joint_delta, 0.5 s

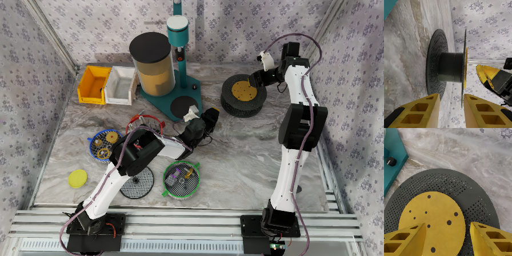R joints -8 137 127 -53 -33 -28, 568 -297 121, 45 48 -75, 51 -83 -23, 44. L joints -50 140 76 53 -14 -91, 438 -131 58, 82 -55 -17, 13 -12 98, 22. Camera -84 -49 877, 48 2 -88, 1 -100 -2

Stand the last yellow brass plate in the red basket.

R500500503501498499501 L500504499562493496501
